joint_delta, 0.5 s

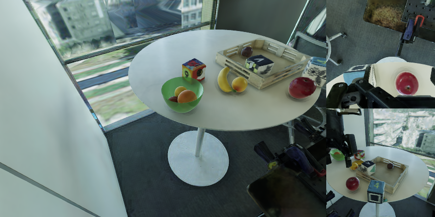R joints -9 -40 -13 -156 -19 111 -27, 270 -161 228, -13 -13 -98, -28 96 -9, 88. Camera 143 538 444, 66 -25 -71, -43 -90 -8

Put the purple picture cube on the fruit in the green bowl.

R557602545542564559578500
